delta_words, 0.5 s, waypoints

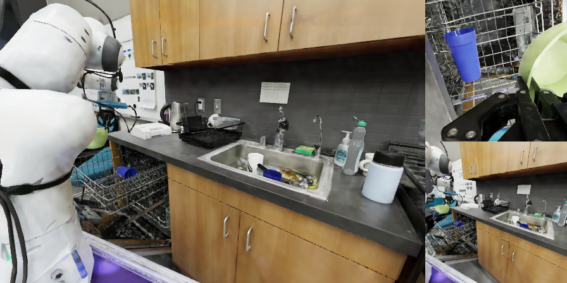R -601 227 956, -10 99 -10, -73 -14 -67, 8. Camera 319, 1 28 96, 100 -2 0

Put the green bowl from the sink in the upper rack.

R right 3 down 191 away 4 tipaway 1 cw 1 tipright 1 close 8
